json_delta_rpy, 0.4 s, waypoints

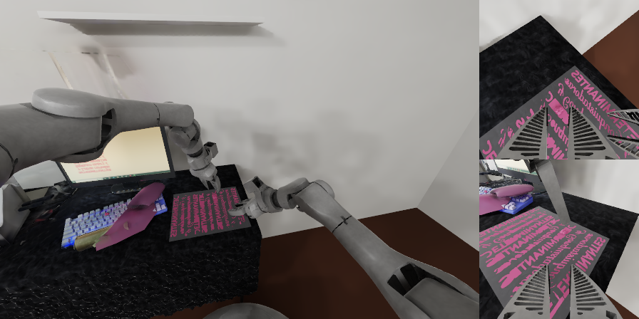R 478 48 19, 46 61 -64, 80 -60 0, 39. L 559 144 67, 32 -16 -93, -45 -89 -1, 38. Base. Camera -118 24 608, 86 0 -51, 0 -100 0

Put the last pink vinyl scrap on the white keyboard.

{"left": {"position": {"x": 4.3, "y": -2.7, "z": -46.5}, "rotation": {"roll": -0.4, "pitch": -0.1, "yaw": -0.9}, "grip": 0.33}, "base": {"forward": -0.2, "left": 0.1, "turn_left": 0.0}}
